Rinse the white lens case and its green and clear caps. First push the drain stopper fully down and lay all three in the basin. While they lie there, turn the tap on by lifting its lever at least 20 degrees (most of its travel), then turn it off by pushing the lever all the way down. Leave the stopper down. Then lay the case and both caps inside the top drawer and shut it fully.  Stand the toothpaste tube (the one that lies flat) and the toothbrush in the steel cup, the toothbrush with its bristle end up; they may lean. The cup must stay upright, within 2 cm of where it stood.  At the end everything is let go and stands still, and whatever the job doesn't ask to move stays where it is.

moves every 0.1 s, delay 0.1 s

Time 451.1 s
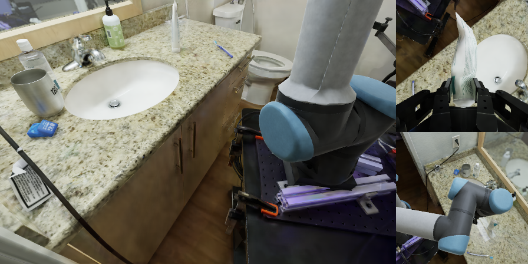C545 R506506435493595469407483468029

R500501496
R500502497
R500502498
R500502499
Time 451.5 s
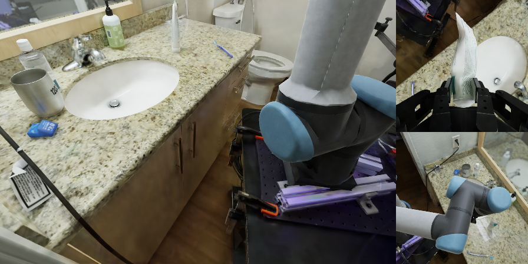C545 R507505434493595469407482467029

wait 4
R497501501501500501490
R491504503502499502490
R481508505504497504490
R469513508506495506490
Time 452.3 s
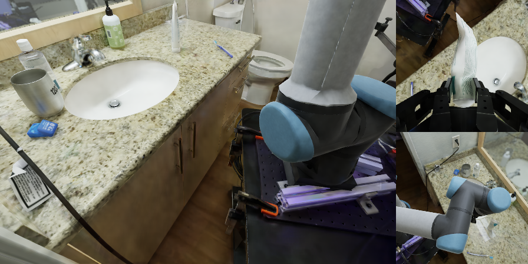C545 R506506434493595469407482467029

R455519510508492509490
R441525510510489511490
R428529509512486513490
R416533506514484516490
